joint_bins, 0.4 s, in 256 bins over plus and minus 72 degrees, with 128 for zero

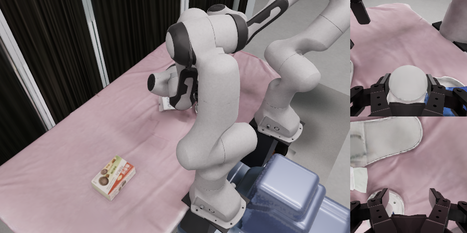R joints -114 41 109 -161 -45 128 21, 321 -211 126, -11 7 -99, -49 -87 -1, 61. L joints -31 13 -1 -146 -80 126 109, 275 -104 82, -36 -72 -59, -90 44 0, 51. Camera -231 731 1086, 41 -50 -76, -76 -65 1

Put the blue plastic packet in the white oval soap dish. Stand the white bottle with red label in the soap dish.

128 128 128 128 128 128 128 184 128 128 128 128 128 128 128 35
